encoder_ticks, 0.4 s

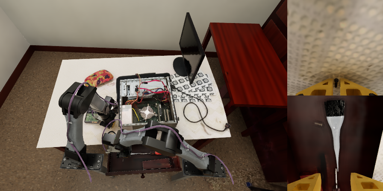R joints 79 139 89 -40 0 -17, 83 100 44, -1 -1 -100, 100 9 -1, 28. L joints -15 124 44 -12 8 -82, 249 219 13, -6 -13 -99, 92 -39 -1, 3. Camera -110 -12 1003, 52 3 -85, 5 -100 0
2941,3629,3057,1591,2043,1854,28,1880,3457,2554,1907,2142,1117,3

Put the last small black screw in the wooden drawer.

2941,3629,3057,1591,2043,1854,28,1879,3459,2558,1899,2138,1117,0
